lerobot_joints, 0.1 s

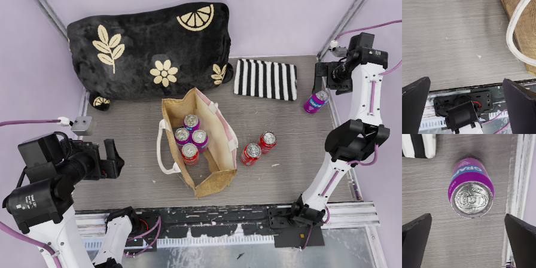R joints -19 129 133 -74 -3 -13, 455 -462 154, 34 -6 -94, -10 -99 3, 85. L joints 15 56 87 -85 18 13, 170 307 298, 62 -15 -77, -9 -99 12, 85. Camera -1 36 910, 37 0 -93, -4 -100 -2
{"right_j1.pos": -19.5, "right_j2.pos": 129.4, "right_j3.pos": 133.2, "right_j4.pos": -73.7, "right_j5.pos": -3.4, "right_j6.pos": -13.0, "right_grip.pos": 99, "left_j1.pos": 14.6, "left_j2.pos": 55.9, "left_j3.pos": 86.7, "left_j4.pos": -84.8, "left_j5.pos": 17.7, "left_j6.pos": 12.5, "left_grip.pos": 100}

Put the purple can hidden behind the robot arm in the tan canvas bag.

{"right_j1.pos": -20.8, "right_j2.pos": 132.7, "right_j3.pos": 138.1, "right_j4.pos": -75.3, "right_j5.pos": -5.7, "right_j6.pos": -14.7, "right_grip.pos": 100, "left_j1.pos": 14.6, "left_j2.pos": 55.9, "left_j3.pos": 86.7, "left_j4.pos": -84.8, "left_j5.pos": 17.7, "left_j6.pos": 12.5, "left_grip.pos": 100}
